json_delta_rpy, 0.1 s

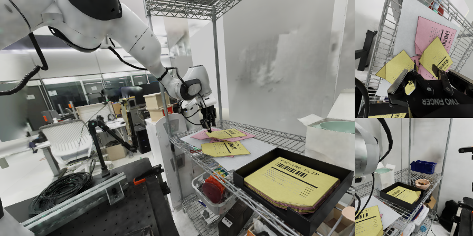R 704 302 92, 25 13 -96, 86 43 28, 56. Camera 308 -266 342, 32 92 -23, 92 -36 -16

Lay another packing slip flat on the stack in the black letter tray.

{"arm": {"position": {"x": 0.9, "y": 0.5, "z": -4.2}}}
